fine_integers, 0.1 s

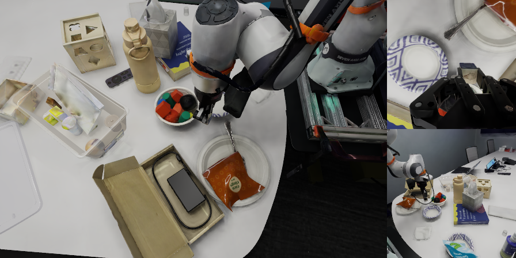R 427 241 97, -1 0 -100, 38 93 -1, 30. Camera 440 581 666, 4 -45 -89, -100 -8 0
42680,24132,9746,-6072,-30775,67,2998

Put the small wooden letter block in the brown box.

42837,24282,9741,-6049,-30799,27,5
